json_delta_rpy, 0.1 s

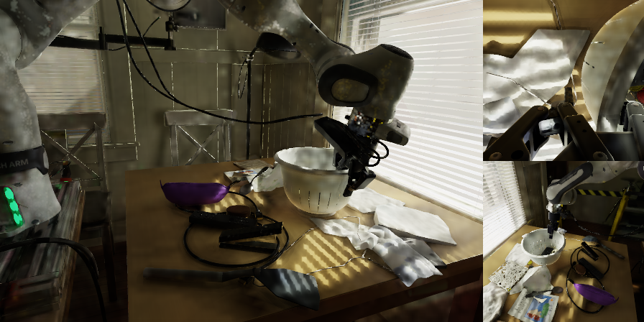R 716 -111 111, 3 33 -94, 7 94 34, 38. Camera 183 -690 387, 38 88 -27, 92 -39 1

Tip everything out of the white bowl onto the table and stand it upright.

{"arm": {"rotation": {"roll": -0.1, "pitch": 0.1, "yaw": 0.0}, "grip": 0.01}}
